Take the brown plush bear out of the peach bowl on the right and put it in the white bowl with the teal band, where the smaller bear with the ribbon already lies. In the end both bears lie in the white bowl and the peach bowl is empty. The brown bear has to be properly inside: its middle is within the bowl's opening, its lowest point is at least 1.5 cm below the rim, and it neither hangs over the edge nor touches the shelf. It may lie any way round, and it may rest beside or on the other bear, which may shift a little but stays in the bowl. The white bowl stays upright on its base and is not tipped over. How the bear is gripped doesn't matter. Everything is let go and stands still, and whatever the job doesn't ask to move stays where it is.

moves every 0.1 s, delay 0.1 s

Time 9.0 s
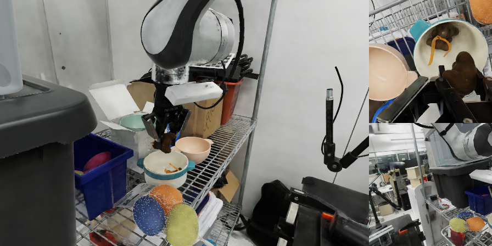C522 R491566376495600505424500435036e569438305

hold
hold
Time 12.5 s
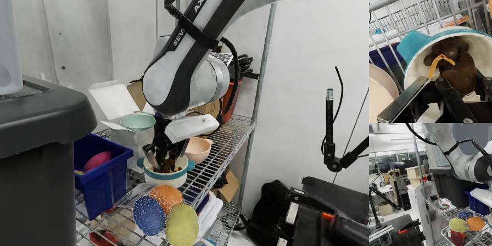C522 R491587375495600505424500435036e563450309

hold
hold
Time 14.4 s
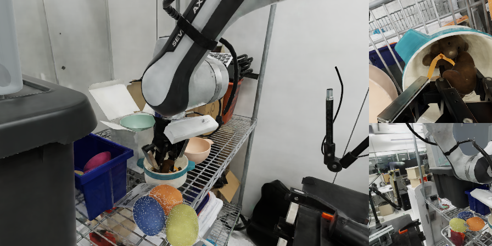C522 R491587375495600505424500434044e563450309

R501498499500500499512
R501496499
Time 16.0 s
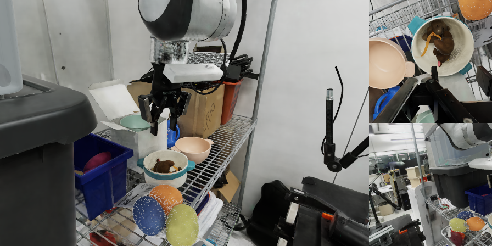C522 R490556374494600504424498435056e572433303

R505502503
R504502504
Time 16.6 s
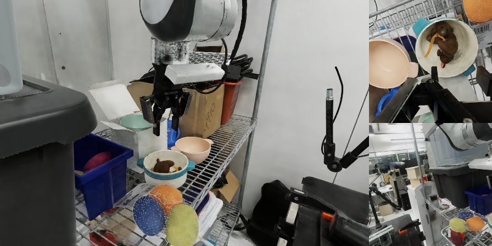C522 R491556375496600505425500434056e572433302

hold
hold
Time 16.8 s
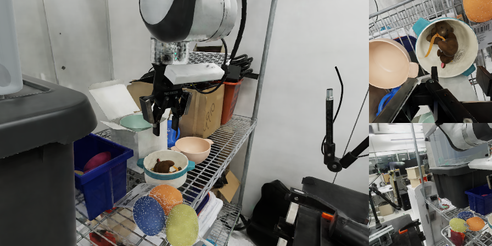C522 R491556375496600505425501434056e572433302

hold
hold
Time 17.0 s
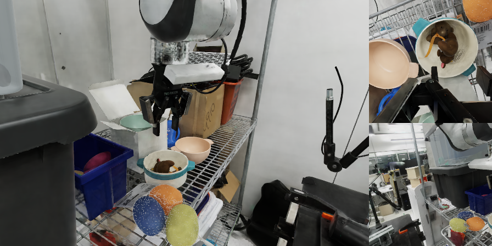C522 R491556375496600505424501434056e572433302

hold
hold
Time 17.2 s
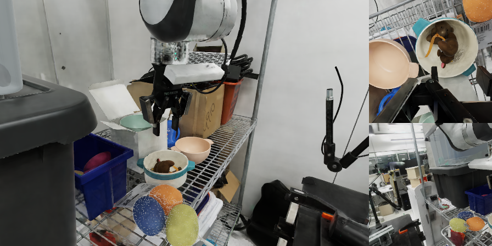C522 R491556375496600505424501435056e572433302

hold
hold
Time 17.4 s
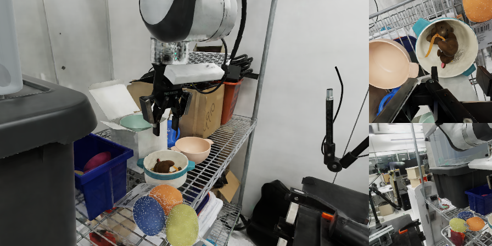C522 R491556375496600505424501435056e572433302

hold
hold
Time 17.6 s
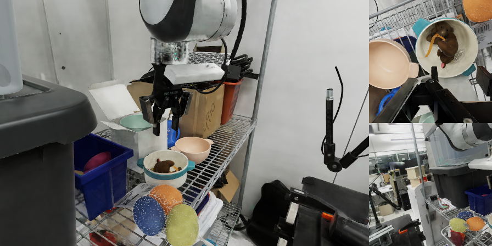C522 R491556375496600505424501435056e572433302

hold
hold
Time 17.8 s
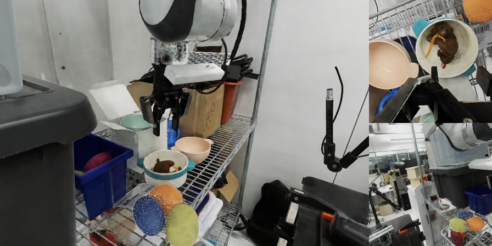C522 R491556375496600505424501435056e572433302

hold
hold
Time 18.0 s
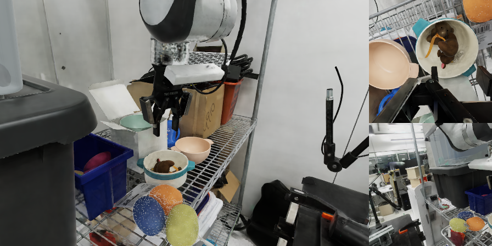C522 R491556375496600505424501435056e572433302

done
